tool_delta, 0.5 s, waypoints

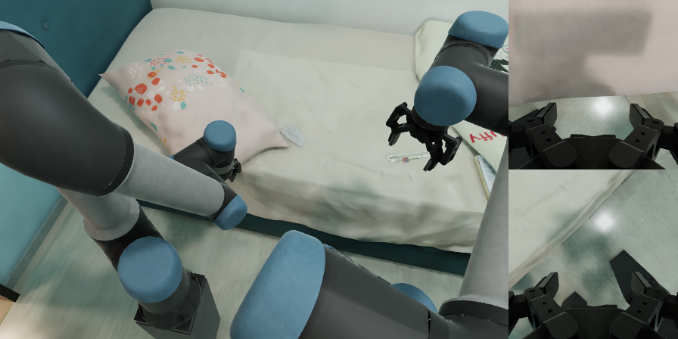R 344 551 461, 1 100 -2, 60 -2 -80, 85. L -109 834 567, -11 98 17, 81 -1 59, 85. Camera 864, 0 80 60, 100 0 0

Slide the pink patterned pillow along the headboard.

R500500500 L529470506498501507500
